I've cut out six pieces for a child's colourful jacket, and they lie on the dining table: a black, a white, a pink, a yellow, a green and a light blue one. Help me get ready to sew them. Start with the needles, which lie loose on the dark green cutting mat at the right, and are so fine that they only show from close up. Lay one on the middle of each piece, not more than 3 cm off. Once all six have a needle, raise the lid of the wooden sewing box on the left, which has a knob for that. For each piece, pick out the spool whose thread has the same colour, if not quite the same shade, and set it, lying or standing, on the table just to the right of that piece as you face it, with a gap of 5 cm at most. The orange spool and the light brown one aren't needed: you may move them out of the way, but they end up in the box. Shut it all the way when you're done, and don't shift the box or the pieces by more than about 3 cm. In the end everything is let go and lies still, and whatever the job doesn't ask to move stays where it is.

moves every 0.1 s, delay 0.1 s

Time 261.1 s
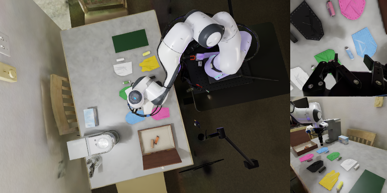C584 R487825270500600497478497403070e562710351

R524472440503446501500
R522472438503446501493
R520472436502446501493
R519473434501446501490
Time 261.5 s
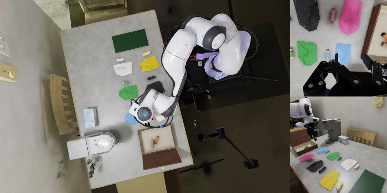C584 R499816251500600499535499406066e562709345

R518474433501446500500
R517474433501447500492
R517474432500447500500
R515475432500447499491
